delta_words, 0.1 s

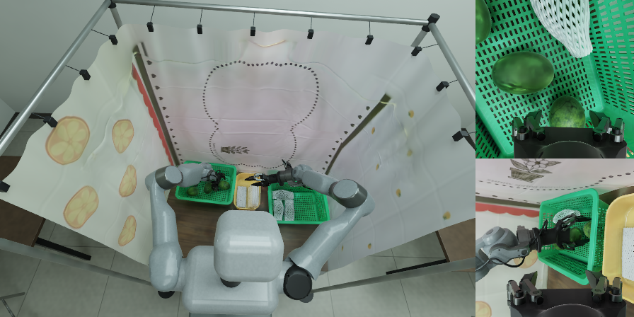R 91 1210 582, -85 51 9, 52 85 3, 79. L -69 1431 671, 27 95 17, 42 -28 86, 78. Camera 1468, 2 85 52, 100 -2 0

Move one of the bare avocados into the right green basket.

R right 0 open 1 L down 2 near 1 tipnear 1 close 5
